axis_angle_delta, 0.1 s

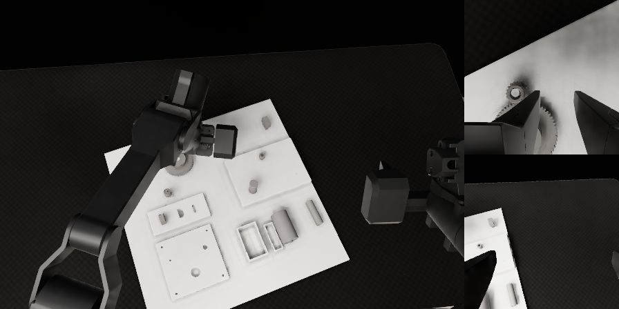R 348 -247 290, 78 1 -63, 0 -100 -1, 86. L 518 75 53, 41 -7 -91, -14 -99 1, 25. Camera 152 4 779, 42 -1 -91, -3 -100 0

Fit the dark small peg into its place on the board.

right position: 0.0 0.0 0.0; rotation: 0.34 -0.41 -0.84 0.1
left position: -1.2 -5.9 0.7; rotation: -0.01 -0.16 -0.99 10.6; gripper: 2.5
